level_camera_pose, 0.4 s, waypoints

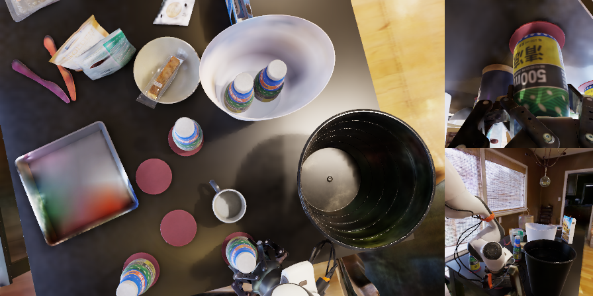R 80 1070 -165, -50 77 40, -63 0 -78, 67. Camera 1153, 3 100 8, 100 -3 0
R520767209450577540437500422067

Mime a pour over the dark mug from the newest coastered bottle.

R520767209450577540437500422084
